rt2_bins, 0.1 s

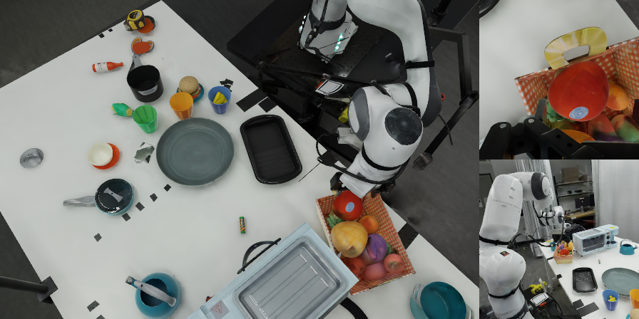R 490 414 166, -2 1 -100, -59 81 1, 86. Camera 968 416 1081, -35 -29 -89, -63 77 0

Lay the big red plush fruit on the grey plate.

0 128 128 128 128 128 128 0
